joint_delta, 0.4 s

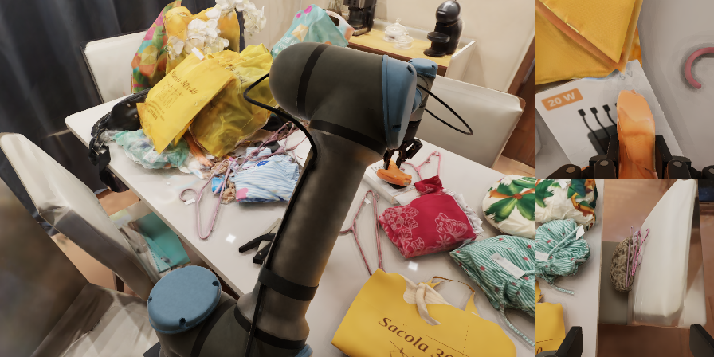R joints -73 -54 -111 -79 84 16, 369 -352 419, 47 2 -88, 1 -100 -2, 88. L joints -79 -132 -71 -69 90 -34, 750 314 60, 0 0 -100, 71 -71 0, 31. Camera -119 -4 707, 55 54 -64, 70 -71 1

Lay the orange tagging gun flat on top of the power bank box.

L500496497507500499518
